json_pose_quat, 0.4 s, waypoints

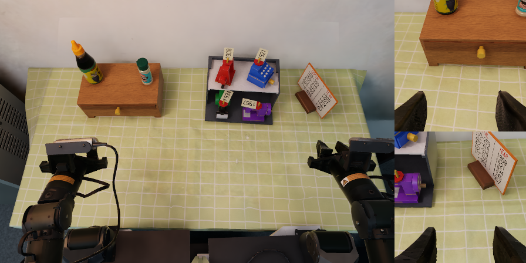R 224 -300 243, 81 -4 -59, -5 -100 -1, 41. L 215 317 246, 83 11 -55, 9 -99 -6, 49. Camera -13 19 861, 40 2 -91, 2 -100 -1
{"right": {"position": [0.224, -0.300, 0.243], "rotation": [0.008, 0.891, -0.022, 0.453], "gripper": 0.041}, "left": {"position": [0.215, 0.317, 0.246], "rotation": [0.047, -0.881, -0.028, -0.470], "gripper": 0.049}}

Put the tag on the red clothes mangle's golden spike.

{"right": {"position": [0.218, -0.301, 0.241], "rotation": [0.006, 0.885, -0.018, 0.465], "gripper": 0.042}, "left": {"gripper": 0.050}}
